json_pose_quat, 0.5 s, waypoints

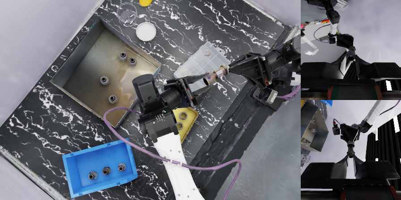R 193 -121 325, 42 91 1, -42 18 89, 18. L 236 -48 328, -32 -88 -36, 85 -44 31, 33. Camera 274 166 1027, 8 -11 -99, -80 -59 0
{"right": {"position": [0.193, -0.121, 0.325], "rotation": [0.313, -0.018, 0.702, 0.639], "gripper": 0.018}, "left": {"position": [0.236, -0.048, 0.328], "rotation": [0.396, 0.745, 0.354, -0.403], "gripper": 0.033}}

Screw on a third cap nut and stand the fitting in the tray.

{"right": {"position": [0.201, -0.106, 0.327], "rotation": [0.319, -0.012, 0.697, 0.642], "gripper": 0.000}, "left": {"position": [0.237, -0.048, 0.328], "rotation": [0.397, 0.746, 0.355, -0.401], "gripper": 0.000}}
